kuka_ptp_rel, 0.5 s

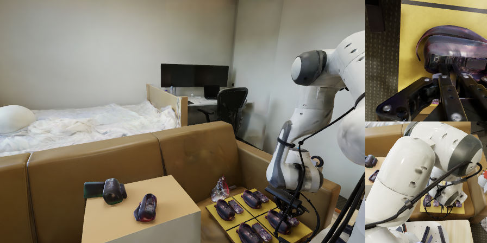R joints -43 56 -1 -132 2 188 47, 306 -292 121, 0 0 -100, 100 -2 0, 7. Camera 1 467 776, 81 -52 -28, -54 -84 0

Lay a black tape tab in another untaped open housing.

PTP_REL {A1 0.15, A2 0.17, A3 -0.11, A4 0.32, A5 -0.19, A6 0.13, A7 0.24}
GRIP(2.4)
